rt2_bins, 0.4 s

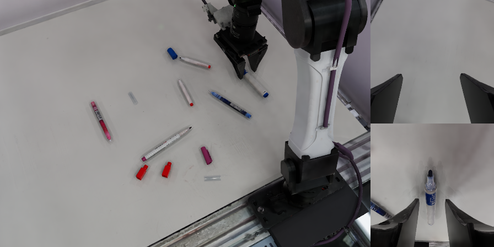R 326 -386 22, 1 0 -100, 12 -99 0, 38. L 201 300 241, 91 15 -39, 23 -96 17, 86. Camera -110 6 718, 45 -23 -86, -46 -89 0

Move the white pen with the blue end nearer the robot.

0 128 128 128 128 128 128 143 128 128 128 128 128 128 0
